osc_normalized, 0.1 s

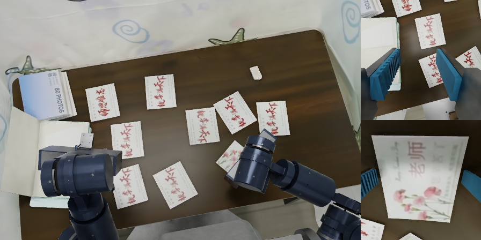R 292 -197 18, 4 -4 -100, -63 77 -6, 92. L 354 192 228, 36 -10 -93, -26 -97 0, 37. Camera 82 31 1211, 31 -6 -95, -18 -98 0

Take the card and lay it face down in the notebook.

[-0.001, -0.001, -0.004, 0.000, 0.000, 0.000, -1.00, 0.000, 0.000, 0.000, 0.000, 0.000, 0.000, 0.21]
